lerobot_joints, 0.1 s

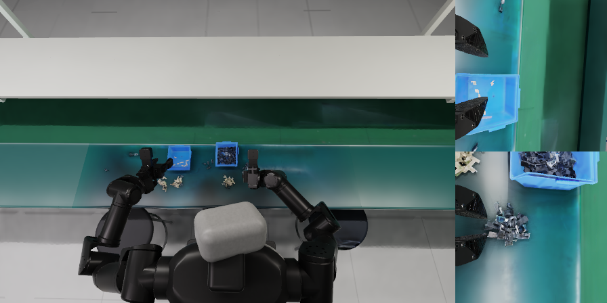R joints -31 -25 46 -90 -94 45 -66, 470 -102 27, 38 0 -92, 0 -100 0, 22. L joints 0 45 0 -112 71 52 29, 513 339 136, 71 -5 -70, 1 -100 7, 60. Camera 33 -15 1297, 41 2 -91, 1 -100 -2
{"right_j1.pos": -31.4, "right_j2.pos": -25.1, "right_j3.pos": 46.5, "right_j4.pos": -89.5, "right_j5.pos": -93.8, "right_j6.pos": 44.6, "right_j7.pos": -65.7, "right_grip.pos": 24, "left_j1.pos": -0.3, "left_j2.pos": 44.8, "left_j3.pos": 0.2, "left_j4.pos": -111.7, "left_j5.pos": 70.8, "left_j6.pos": 51.9, "left_j7.pos": 29.3, "left_grip.pos": 65}

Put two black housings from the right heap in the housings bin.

{"right_j1.pos": -31.9, "right_j2.pos": -24.3, "right_j3.pos": 47.2, "right_j4.pos": -87.6, "right_j5.pos": -92.4, "right_j6.pos": 44.2, "right_j7.pos": -63.9, "right_grip.pos": 24, "left_j1.pos": -0.3, "left_j2.pos": 44.8, "left_j3.pos": 0.2, "left_j4.pos": -111.7, "left_j5.pos": 70.8, "left_j6.pos": 51.9, "left_j7.pos": 29.3, "left_grip.pos": 65}
